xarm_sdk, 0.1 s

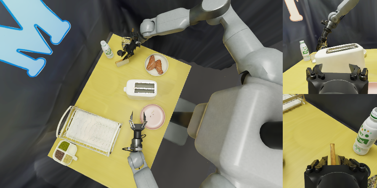R 677 -237 112, 45 52 -73, 75 -66 0, 31. L 379 107 176, 38 -90 -20, -92 -34 -19, 80. Camera 364 87 953, 6 -14 -99, -91 -41 0
right.set_servo_cartesian([676.7, -237.5, 112.4, -179.9, -43.2, 48.8])
right.set_gripper_position(293)
left.set_servo_cartesian([378.6, 107.1, 175.7, -137.4, -74.0, -111.0])
left.set_gripper_position(761)

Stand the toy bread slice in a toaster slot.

right.set_servo_cartesian([679.3, -234.2, 103.5, -179.9, -43.2, 48.4])
right.set_gripper_position(304)
left.set_servo_cartesian([378.7, 107.2, 175.7, -137.4, -74.0, -111.0])
left.set_gripper_position(759)
